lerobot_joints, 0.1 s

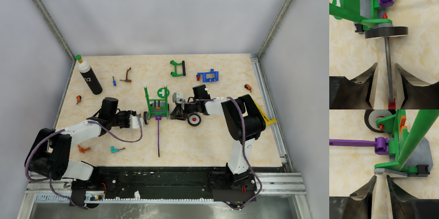R joints 21 108 52 4 -62 -49, 314 -46 45, -3 93 -36, 100 3 0, 15. L joints -19 81 31 2 31 69, 299 140 47, 37 -68 -63, -87 -3 -49, 28. Camera -158 -46 946, 49 4 -87, 1 -100 -4
{"right_j1.pos": 21.1, "right_j2.pos": 108.4, "right_j3.pos": 52.4, "right_j4.pos": 4.3, "right_j5.pos": -61.7, "right_j6.pos": -48.7, "right_grip.pos": 18, "left_j1.pos": -19.1, "left_j2.pos": 80.7, "left_j3.pos": 31.3, "left_j4.pos": 2.3, "left_j5.pos": 31.3, "left_j6.pos": 69.3, "left_grip.pos": 32}

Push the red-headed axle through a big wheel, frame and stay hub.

{"right_j1.pos": 21.1, "right_j2.pos": 108.4, "right_j3.pos": 52.4, "right_j4.pos": 4.3, "right_j5.pos": -61.7, "right_j6.pos": -48.7, "right_grip.pos": 16, "left_j1.pos": -16.5, "left_j2.pos": 73.7, "left_j3.pos": 31.8, "left_j4.pos": -6.6, "left_j5.pos": 31.9, "left_j6.pos": 62.7, "left_grip.pos": 33}
